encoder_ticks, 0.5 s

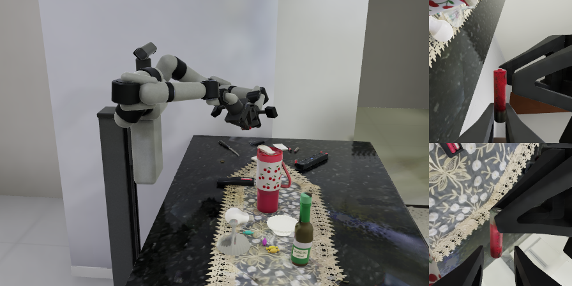R joints -55 91 -41 -142 -15 -17 -43, 397 -117 275, 46 42 -78, 30 75 59, 25. L joints -49 34 -43 -100 125 63 -6, 383 -89 258, -24 -95 -22, -32 -13 94, 9. Camera 438 -1755 800, -9 93 -34, 100 10 0
1421,3086,1582,436,1876,1851,1555,25,1490,2439,1556,915,3471,2764,1981,9

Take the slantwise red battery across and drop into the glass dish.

1434,3063,1580,440,1859,1869,1548,24,1490,2439,1556,915,3471,2764,1981,5
